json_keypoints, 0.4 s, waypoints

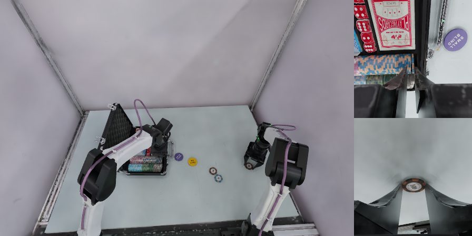R 326 -424 13, -1 0 -100, -58 -82 0, 39. L 371 45 68, 33 -5 -94, -6 -100 4, 10. Camera -79 -14 869, 66 -3 -75, -5 -100 0
{"right": {"points": [327.4, -424.2, 132.6, 343.1, -399.9, 12.4, 309.1, -448.0, 12.7]}, "left": {"points": [331.7, 51.6, 181.2, 370.4, 30.4, 68.6, 372.0, 60.4, 67.5]}}

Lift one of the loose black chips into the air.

{"right": {"points": [340.9, -381.7, 176.0, 348.0, -347.3, 58.8, 314.6, -381.3, 56.5]}, "left": {"points": [305.9, 46.7, 227.2, 363.3, 0.3, 129.6, 361.3, 46.7, 118.1]}}
